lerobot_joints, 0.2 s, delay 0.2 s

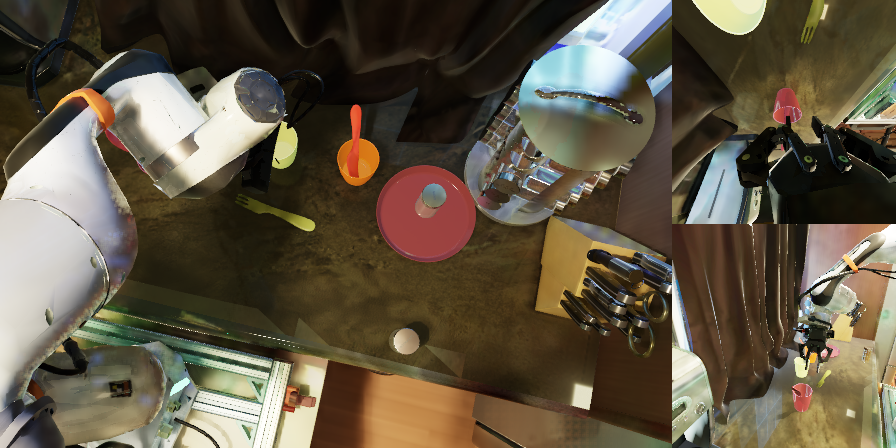R joints 22 -14 -38 -152 26 127 -125, 374 5 148, -5 52 -85, -100 -4 3, 41. Camera 146 -314 1024, 20 4 -98, 22 -98 0
{"j1.pos": 22.0, "j2.pos": -14.1, "j3.pos": -37.6, "j4.pos": -151.8, "j5.pos": 26.2, "j6.pos": 127.2, "j7.pos": -125.0, "grip.pos": 47}

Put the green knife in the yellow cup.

{"j1.pos": 11.9, "j2.pos": -18.6, "j3.pos": -22.6, "j4.pos": -160.3, "j5.pos": 1.4, "j6.pos": 142.7, "j7.pos": -97.8, "grip.pos": 47}
